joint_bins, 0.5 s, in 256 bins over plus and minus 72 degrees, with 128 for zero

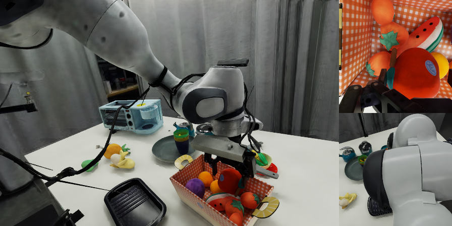R joints -16 34 -11 -105 9 138 -32, 578 -279 96, -2 0 -100, -2 100 0, 88. Camera 175 -469 486, 67 67 -32, 66 -74 -15

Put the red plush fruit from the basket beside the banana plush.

128 128 128 128 128 128 128 255
